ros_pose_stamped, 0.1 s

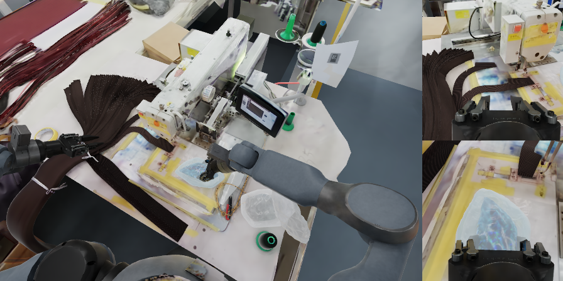R 402 202 20, -10 54 -84, 98 18 0, 59. L 278 561 178, 75 -24 -61, -30 -95 1, 35. Camera 130 1 862, 44 24 -87, 47 -88 0
right_pose: {position: {x: 0.4017, y: 0.2017, z: 0.0203}, orientation: {x: -0.615, y: -0.735, z: -0.183, w: 0.219}}
right_gripper: {position: 0.0586}
left_pose: {position: {x: 0.2781, y: 0.5610, z: 0.1782}, orientation: {x: 0.888, y: -0.137, z: 0.434, w: 0.070}}
left_gripper: {position: 0.0353}

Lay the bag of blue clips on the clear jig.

right_pose: {position: {x: 0.4021, y: 0.2029, z: 0.0219}, orientation: {x: -0.615, y: -0.735, z: -0.184, w: 0.220}}
right_gripper: {position: 0.0181}
left_pose: {position: {x: 0.2782, y: 0.5607, z: 0.1781}, orientation: {x: 0.888, y: -0.137, z: 0.434, w: 0.070}}
left_gripper: {position: 0.0361}
